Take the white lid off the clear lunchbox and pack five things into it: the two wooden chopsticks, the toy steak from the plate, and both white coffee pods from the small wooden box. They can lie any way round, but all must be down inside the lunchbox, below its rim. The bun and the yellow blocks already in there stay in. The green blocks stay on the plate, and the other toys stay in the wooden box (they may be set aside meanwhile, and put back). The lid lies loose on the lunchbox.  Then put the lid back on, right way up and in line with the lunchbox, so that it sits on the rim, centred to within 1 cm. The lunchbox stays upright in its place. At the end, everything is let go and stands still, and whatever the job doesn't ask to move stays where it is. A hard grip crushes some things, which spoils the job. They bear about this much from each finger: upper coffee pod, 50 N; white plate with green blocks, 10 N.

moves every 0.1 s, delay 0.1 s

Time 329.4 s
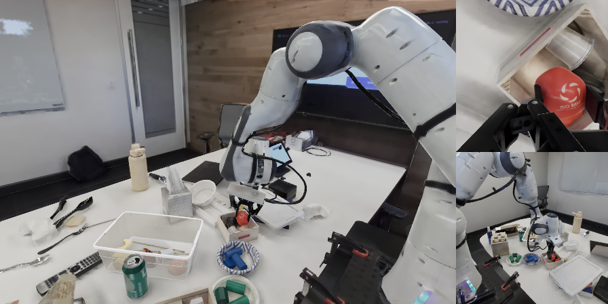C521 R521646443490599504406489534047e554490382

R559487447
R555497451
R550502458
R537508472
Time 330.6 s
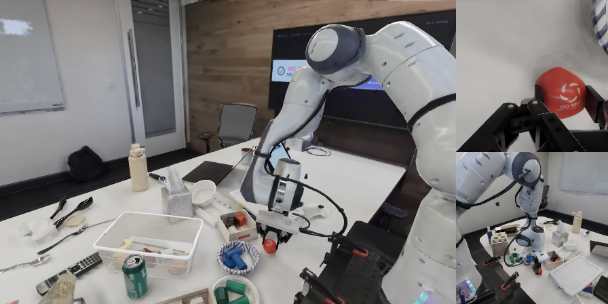C521 R543661421491600501407491535047e570496399

R497500509
R498498508
R499498508
R500499506501500500523
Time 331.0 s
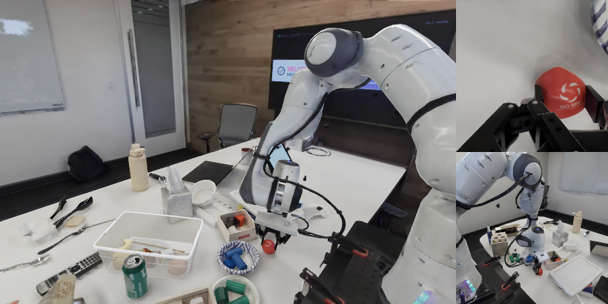C521 R542661422491600502406491534047e570497400

R501499504501500500523
R502500502501500500523
R502500501500500500515
R501500499500501500507
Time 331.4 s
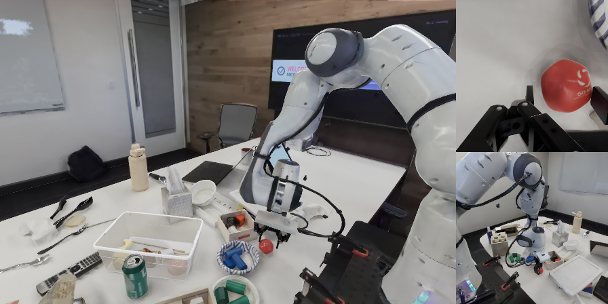C521 R543661424491600504406490533070e571497401

R500500498
R499500497
R499500497
R500500498
hold
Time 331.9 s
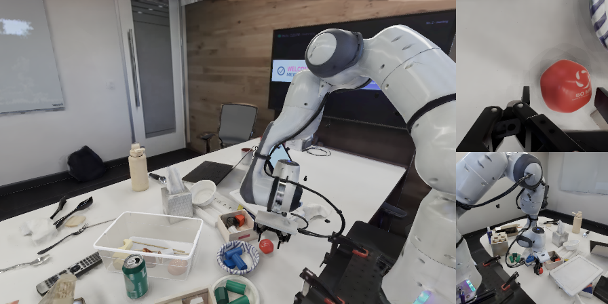C521 R542661423491599503406490534070e571498401

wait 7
R500489500
R500479500
R495463503
R490449506499499500500
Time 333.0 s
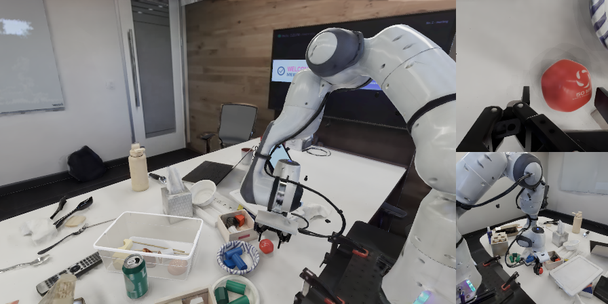C521 R543659424491599504407490534070e570495398

R479448510499486501500
R469449512499473502500
R459459515499463503500
R459469520499458503500
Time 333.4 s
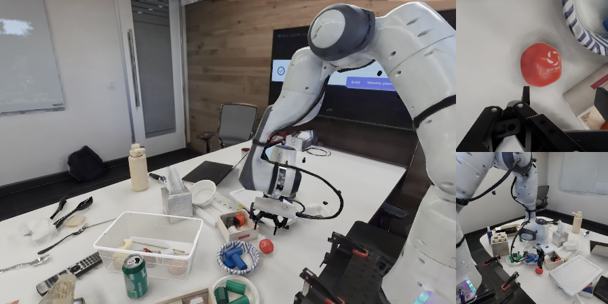C521 R535647428489599502402488515070e567485389

R458478525498456503494
R456484530498455504494
R459494528499460503494
R463503524499465503500
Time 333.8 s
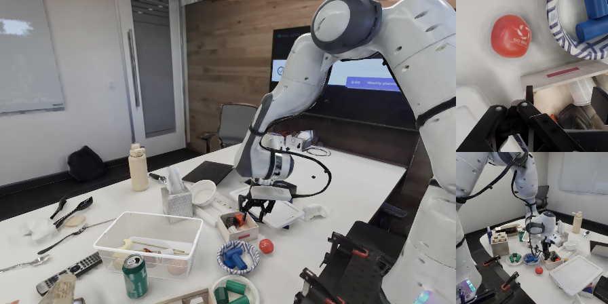C521 R523640435486599496405485474063e566483386

R472516516499477502500
R480526511498486501500
R487523507498492500500
R490517505498494500500
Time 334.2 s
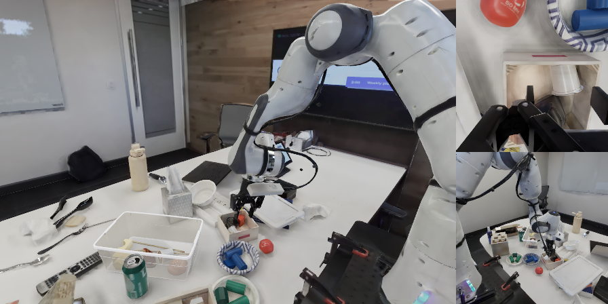C521 R518644438486599494410485458062e565487388

R491508504499496501500
R492502504499496501500
R492499504499497501500
R492499504499497501500
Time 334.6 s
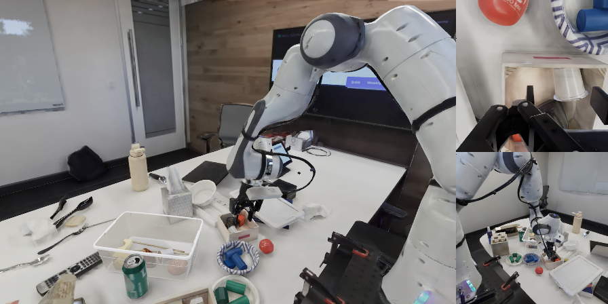C521 R517646438486599494411485457062e563489390

R494500502
R496501501
hold
hold
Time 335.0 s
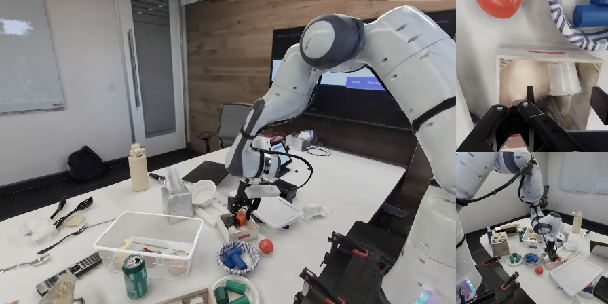C521 R515646439485599492412483455062e563490390

hold
hold
hold
hold
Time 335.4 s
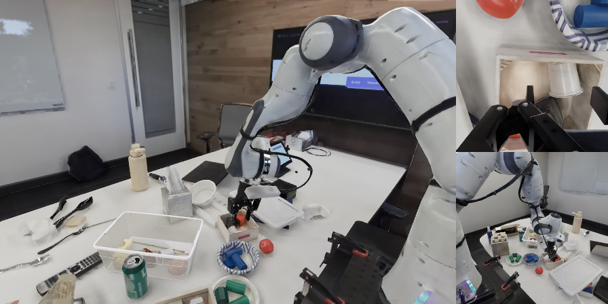C521 R516647439486599492412484455062e563490390

hold
hold
hold
hold
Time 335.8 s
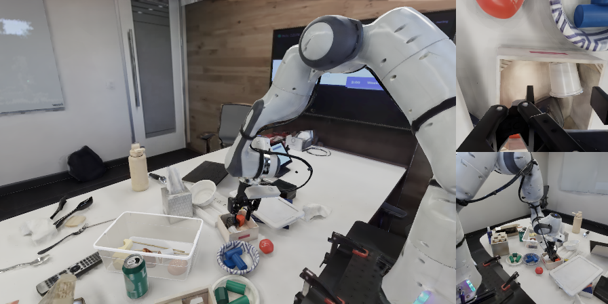C521 R515647439486599492412484455062e563490390

hold
hold
hold
R499505503500489500500
R497512505500477500500
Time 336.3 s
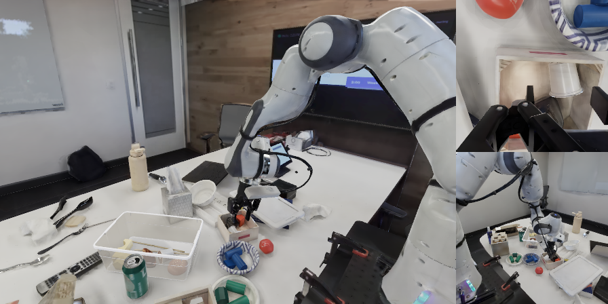C521 R515647439486599492413484453062e562491390

R497518505500479500500
R497523505500487500500
R498526503500494500500
R497526501500497500500
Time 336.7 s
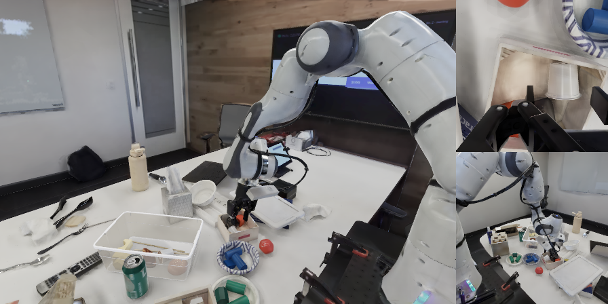C521 R514651439487599490422484440062e561494391

R495525500
R492523500
R493517501
R494512503
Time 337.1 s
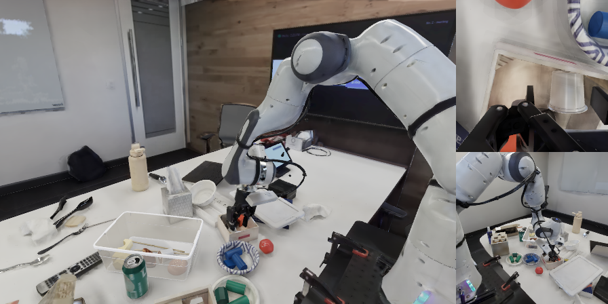C521 R514656438488599488422483440062e560498393

R496508504
R497505504
R497504504
R498504504
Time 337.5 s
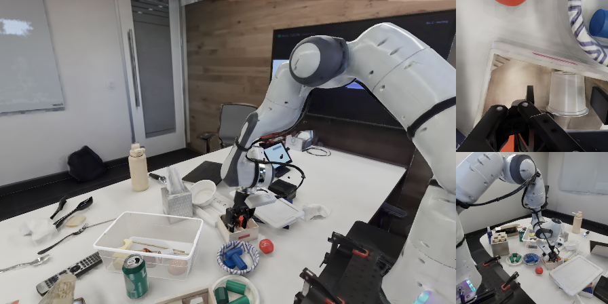C521 R513657438488599489422483439062e560499394

R502504505
R507504507
R510503509
R511502510
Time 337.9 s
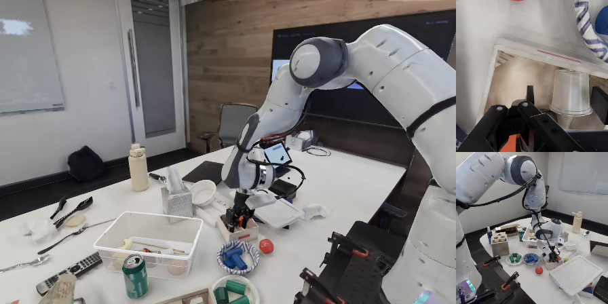C521 R514658440487599490423484439062e560500395

R508502508
R505502504
R499502498
R494503493
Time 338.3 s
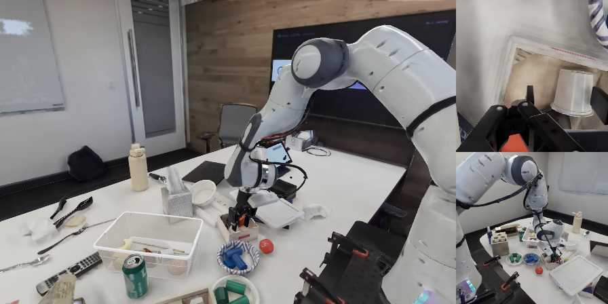C521 R516658442487599490422484439062e562500396

R492504492
R492506493
R494508496
R497510498
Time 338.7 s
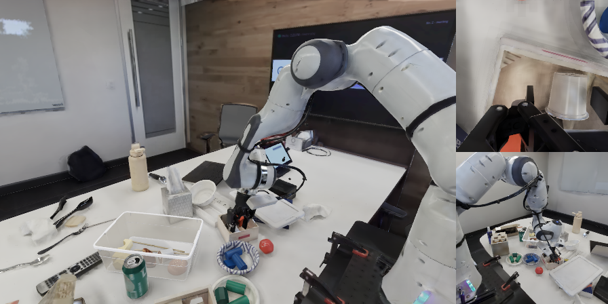C521 R514659439486598489423483439062e561501396

R498508499
R499505500
R498502500
R498501500
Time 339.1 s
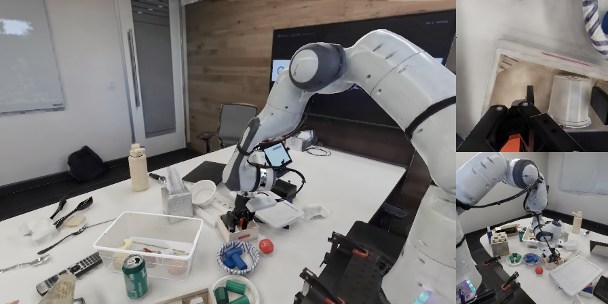C521 R514661439487599489423483439062e561502397

hold
hold
R501500500500500499460
R502500501500500499460
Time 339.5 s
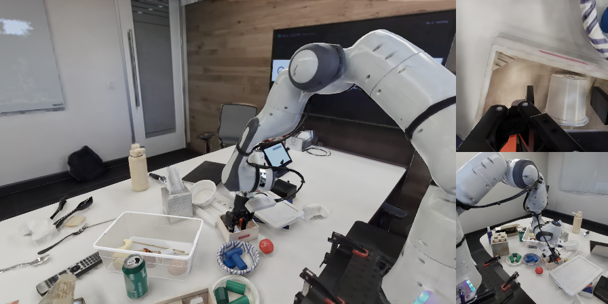C521 R513661439487599490423483438060e560503396

R502500501500500499460
R502500501500500500460
R502500500500500500460
R501500500500500500460
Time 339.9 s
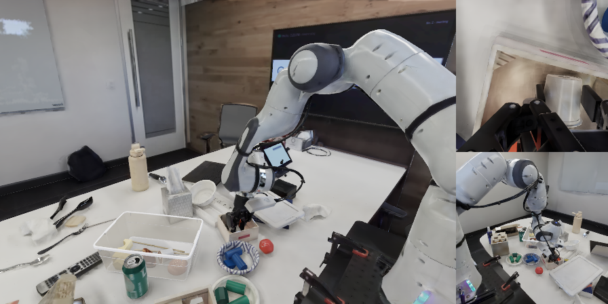C521 R513661439487599490423483438044e560503396

R501500500500500500460
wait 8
R502492501
R503485502
R503470502
R502456501
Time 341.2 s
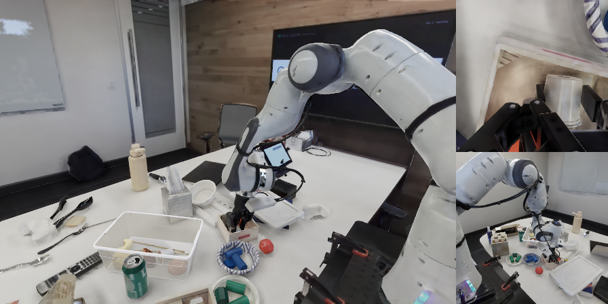C521 R513660441487599491423484438044e561501395

R500443497
R500435492
R497433488
R493435484
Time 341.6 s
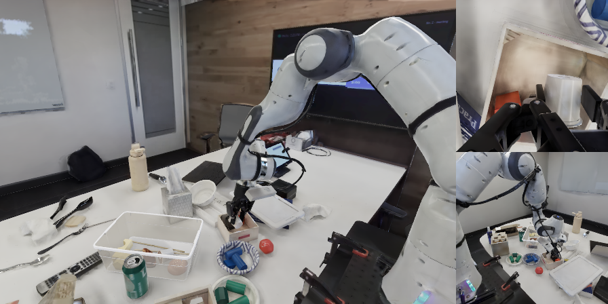C521 R512647443486599492423484438044e563493392

R483440480
R475446477499499498490
R457456472500498497490
R443466468501497496490
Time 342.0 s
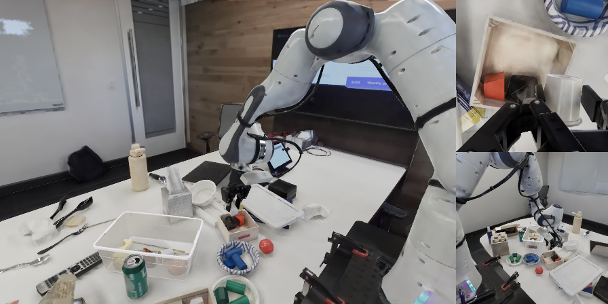C521 R504632440487599492423485438044e562484384

R429478465502497495490
R420488467503497495490
R417495470503497496490
R416502474503497496490
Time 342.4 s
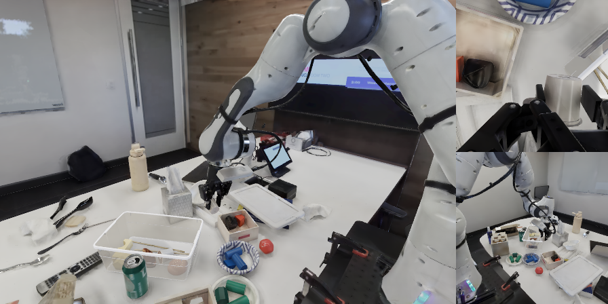C521 R482625429490599496425490435044e554484375

R416506478503497496490
R415507480503497495490
R416513481503497495490
R416518482503497495490
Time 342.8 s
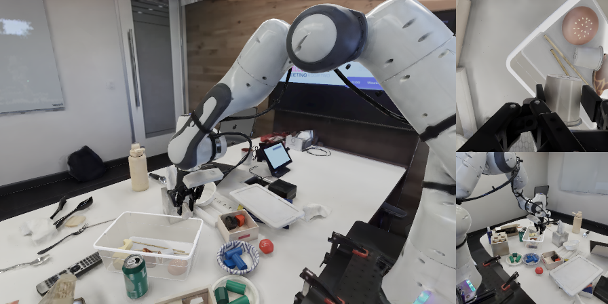C521 R458626420493600499426495433044e544494369

R429529486503498496490
R440539490502498496490
R456549495502499497490
R466556498
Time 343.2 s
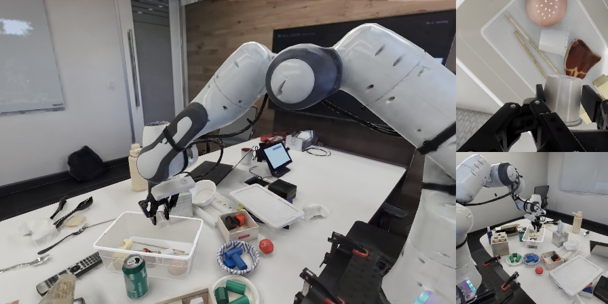C521 R441635415497600502427499431044e535509366

R476559501
R483559501
R487548501
R489537501
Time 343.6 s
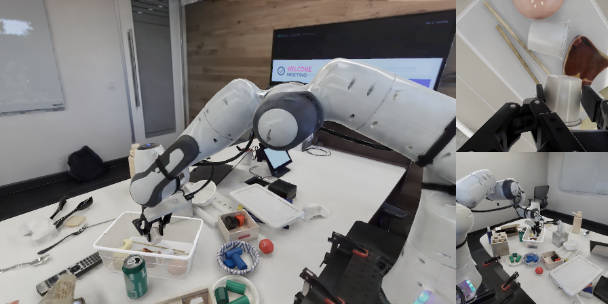C521 R438653414498600503427501431044e531526366

R490520502
R490507502
R492499502
R494496501
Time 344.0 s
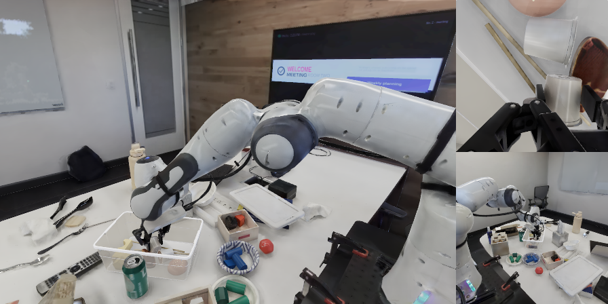C521 R436659415497600504428501431044e531534366

R496497500498500500514
R497498499497500499511
R498499499498500500511
R498500498498500500505
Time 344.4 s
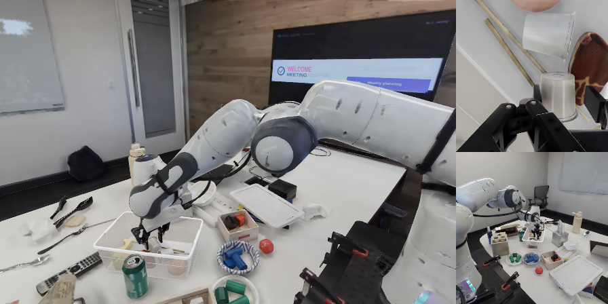C521 R435657415498600503428501431055e531535367

R498501497
R499501496
R499501497
hold
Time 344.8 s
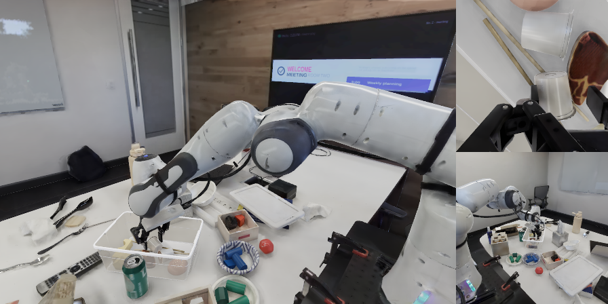C521 R435658415498600503427500431055e531536367

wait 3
R501490500
R501480500
R507463500
R514447499
